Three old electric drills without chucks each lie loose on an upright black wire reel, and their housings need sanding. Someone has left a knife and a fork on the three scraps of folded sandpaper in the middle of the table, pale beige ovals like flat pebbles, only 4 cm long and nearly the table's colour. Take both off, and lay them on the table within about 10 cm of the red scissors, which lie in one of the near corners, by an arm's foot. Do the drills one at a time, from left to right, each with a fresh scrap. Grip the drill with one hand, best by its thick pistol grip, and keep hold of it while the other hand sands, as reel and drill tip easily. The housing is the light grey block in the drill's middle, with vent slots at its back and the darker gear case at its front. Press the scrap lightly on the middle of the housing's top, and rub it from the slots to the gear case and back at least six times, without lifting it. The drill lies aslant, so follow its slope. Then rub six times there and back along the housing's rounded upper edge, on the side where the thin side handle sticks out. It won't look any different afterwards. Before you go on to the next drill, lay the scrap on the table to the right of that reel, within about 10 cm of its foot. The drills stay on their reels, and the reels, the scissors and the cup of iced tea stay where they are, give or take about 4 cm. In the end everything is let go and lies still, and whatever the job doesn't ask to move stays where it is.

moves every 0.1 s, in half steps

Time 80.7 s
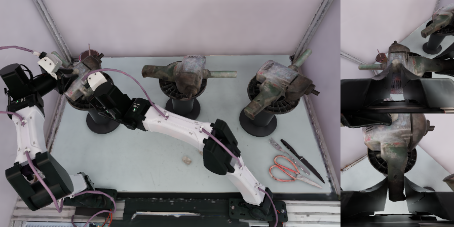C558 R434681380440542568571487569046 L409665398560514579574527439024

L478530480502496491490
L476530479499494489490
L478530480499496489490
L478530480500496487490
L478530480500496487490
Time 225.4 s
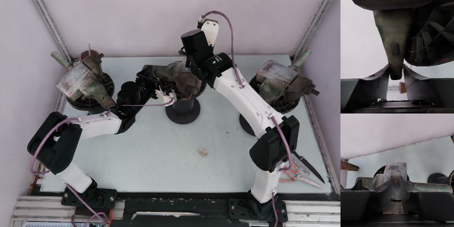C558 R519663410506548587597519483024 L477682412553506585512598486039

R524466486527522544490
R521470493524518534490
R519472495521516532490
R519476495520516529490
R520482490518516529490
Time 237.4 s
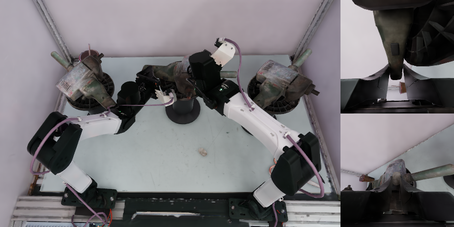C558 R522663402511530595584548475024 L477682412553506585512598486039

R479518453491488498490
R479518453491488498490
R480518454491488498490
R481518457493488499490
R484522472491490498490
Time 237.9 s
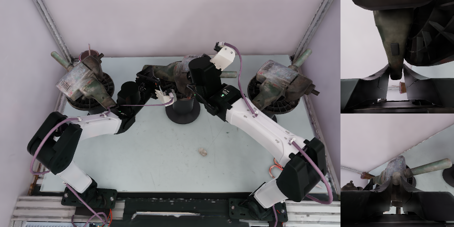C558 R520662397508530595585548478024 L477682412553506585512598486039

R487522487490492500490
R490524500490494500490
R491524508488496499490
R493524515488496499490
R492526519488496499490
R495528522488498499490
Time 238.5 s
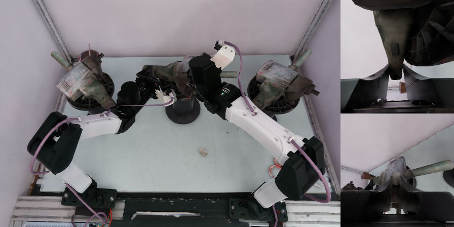C558 R521662399508530595585548477024 L477682412553506585512598486039

R494528521488498499490
R494526521488498499490
R494524521488498499490
R497524520488498499490
R495524519488498499490
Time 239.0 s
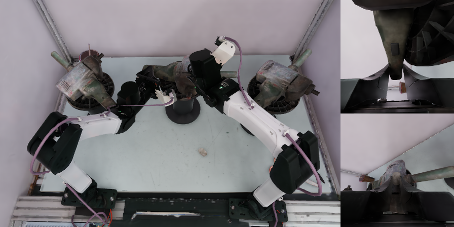C558 R522663404510532594584548475024 L477682412553506585512598486039

R495524519488498499490
R495524519488498499490
R495526519488498499490
R495526519488498499490
R495526519490498500490
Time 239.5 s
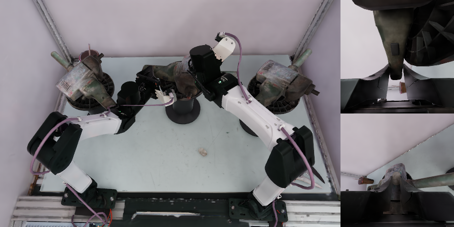C558 R523664408512533594584547473024 L477682412553506585512598486039

R497526520490498500490
R495526522488498499490
R494526523488498499490
R494526523488498499490
R495526519488496499490
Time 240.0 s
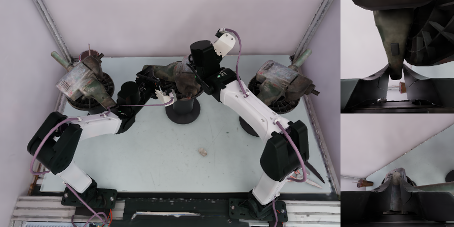C558 R524664413514534593583547471024 L477682412553506585512598486039

R495526519488496499490
R494526518488496499490
R490524503491496498490
R487522487491494498490
R484522475491494498490
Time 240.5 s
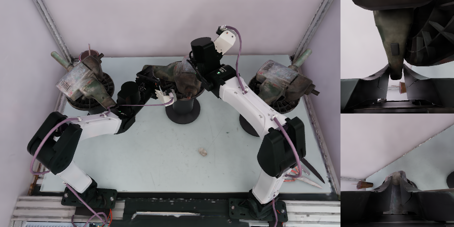C558 R525665416514534593583547470024 L477682412553506585512598486039

R484520469491492498490
R483520461492492497490
R480520454492490497490
R477518451491490498490
R474518452491490498490
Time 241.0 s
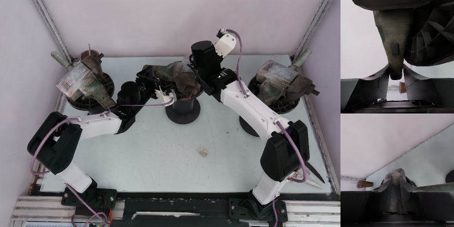C558 R525665413514533593583548470024 L477682412553506585512598486039

R473516453491488498490
R474518452491488498490
R473518451491488498490
R473518453491488498490
R473518453491488498490
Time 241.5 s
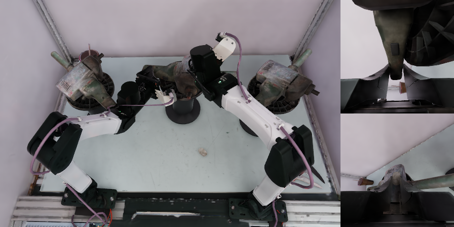C558 R523664408513532594583548472024 L477682412553506585512598486039

R475518455491488498490
R474518452491488498490
R474518452491488498490
R476518450491488498490
R477518451491488498490
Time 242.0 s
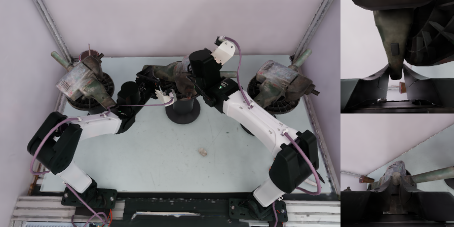C558 R522663404512531594584548474024 L477682412553506585512598486039

R477518451491488498490
R479518453491488498490
R479518453491488498490
R479518453491488498490
R479518453491488498490
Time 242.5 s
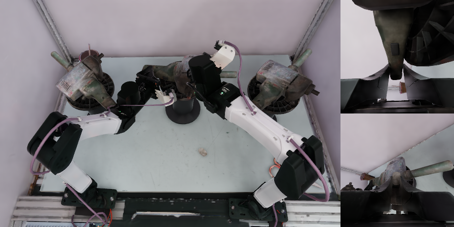C558 R521662399509530595585548477024 L477682412553506585512598486039

R481518457491488498490
R484520472490490500490
R487522487490492500490
R493524499490494500490
R492524507490496500490
R494526513488496499490
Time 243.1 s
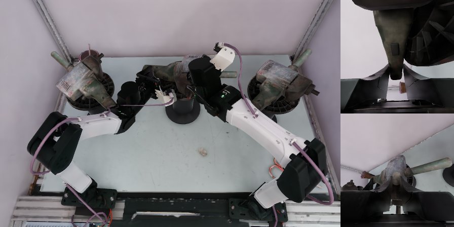C558 R520662397508530595585548478024 L477682412553506585512598486039

R492526519488496499490
R494528523488498499490
R495526522488498499490
R494526521488498499490
R494524521488498499490
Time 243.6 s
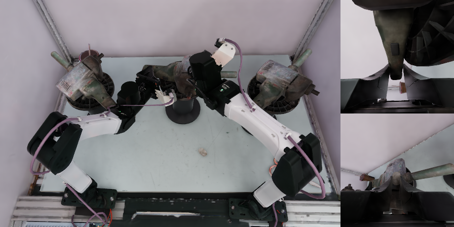C558 R522663402510531595584548476024 L477682412553506585512598486039

R494524521488498499490
R495524519488498499490
R496524518488496499490
R496524518488498499490
R495524519490498500490
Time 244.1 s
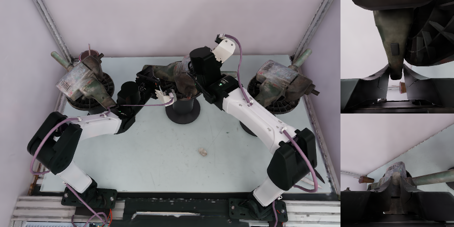C558 R522663406511532594584547474024 L477682412553506585512598486039

R494524521490498500490
R495526522490498500490
R495526522490498500490
R495526522488498499490
R494524521488498499490
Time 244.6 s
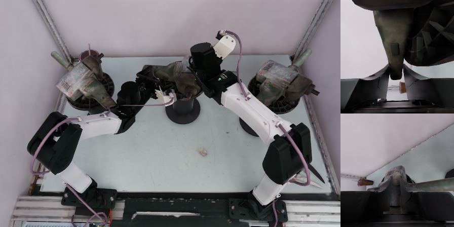C558 R524664411513533593583547471024 L477682412553506585512598486039

R494524521488496499490
R494526521488496499490
R495526519488496499490
R494526518488498499490
R490524503491496498490
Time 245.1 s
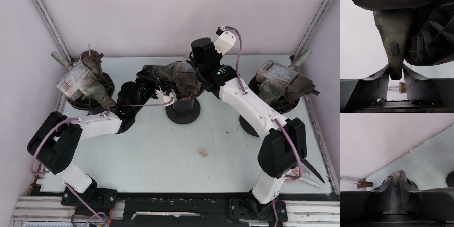C558 R525665415514534593583547470024 L477682412553506585512598486039

R487522487491494498490
R486522476491494498490
R484520469491492498490
R481520462491492498490
R479520455491490498490
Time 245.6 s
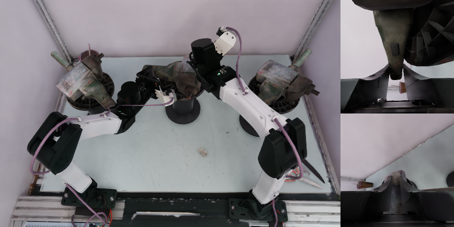C558 R525665415514534593583548470024 L477682412553506585512598486039

R477518451492490497490
R476518450491490498490
R473516451491488498490
R473518453491488498490
R474518452491488498490
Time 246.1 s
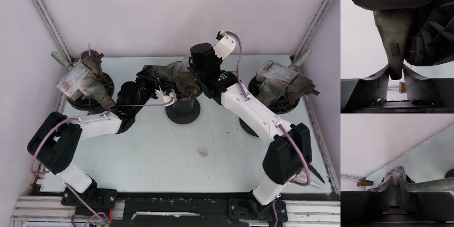C558 R524664410514533594583547471024 L477682412553506585512598486039

R473518453491488498490
R473518453493488499490
R473518453493488499490
R474518452493488499490
R474518452491488498490
